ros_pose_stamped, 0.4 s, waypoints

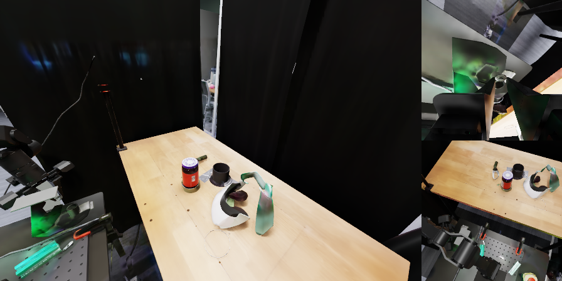R 75 284 58, 27 -15 -95, 82 56 15, 17. Camera 332 -320 501, 48 74 -47, 85 -53 3
pose: {position: {x: 0.0751, y: 0.2841, z: 0.0579}, orientation: {x: 0.470, y: 0.869, z: 0.001, w: 0.157}}
gripper: {position: 0.0173}

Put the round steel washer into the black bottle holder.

pose: {position: {x: 0.0889, y: 0.3090, z: 0.0962}, orientation: {x: 0.568, y: 0.814, z: 0.110, w: 0.049}}
gripper: {position: 0.0136}
